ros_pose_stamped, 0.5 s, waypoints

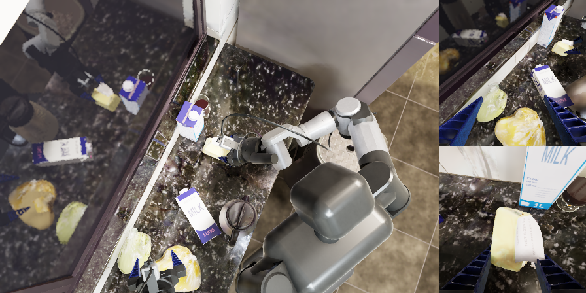R 426 15 56, 56 44 -71, 62 -78 0, 62. L 240 419 285, 75 -29 -59, -39 -92 -4, 103. Camera 159 244 1541, 18 -15 -97, -61 -79 1
right_pose: {position: {x: 0.4257, y: 0.0152, z: 0.0564}, orientation: {x: -0.872, y: -0.304, z: -0.362, w: 0.124}}
right_gripper: {position: 0.0616}
left_pose: {position: {x: 0.2403, y: 0.4186, z: 0.2854}, orientation: {x: 0.873, y: -0.184, z: 0.445, w: 0.072}}
left_gripper: {position: 0.1034}

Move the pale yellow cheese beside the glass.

right_pose: {position: {x: 0.4879, y: -0.1272, z: 0.0564}, orientation: {x: -0.886, y: -0.260, z: -0.369, w: 0.108}}
right_gripper: {position: 0.0227}
